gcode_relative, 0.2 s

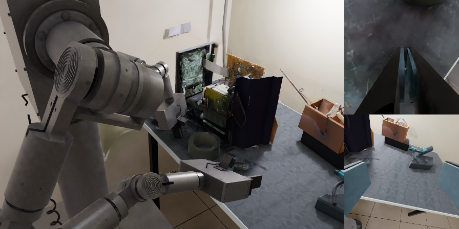R 310 -406 212, 93 0 -38, 10 -96 26, 82. L 406 33 22, 12 -23 -97, -88 -47 0, 3. Camera -144 -791 768, 45 71 -55, 84 -53 0

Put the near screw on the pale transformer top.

T2 G91 G1 X-1.4 Y0.1 Z11.1 A0.0 B0.0 C0.0 S0.0
